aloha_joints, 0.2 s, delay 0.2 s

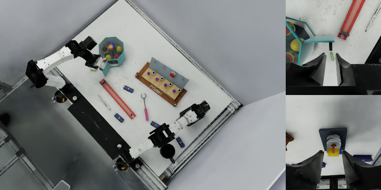R joints -12 135 117 -71 1 2, 418 -392 47, 1 0 -100, -22 -97 0, 44. L joints -4 76 62 -61 32 61, 248 229 149, 17 -53 -83, -94 -34 3, 25. Camera 116 -321 1487, 15 16 -98, 72 -70 0
[-0.062, 1.333, 1.080, -1.071, 0.560, 1.070, 0.28, -0.207, 2.358, 2.034, -1.247, 0.010, 0.029, 0.49]

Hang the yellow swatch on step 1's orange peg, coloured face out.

[-0.062, 1.333, 1.080, -1.071, 0.560, 1.070, 0.29, -0.210, 2.360, 2.024, -1.243, 0.010, 0.042, 0.49]
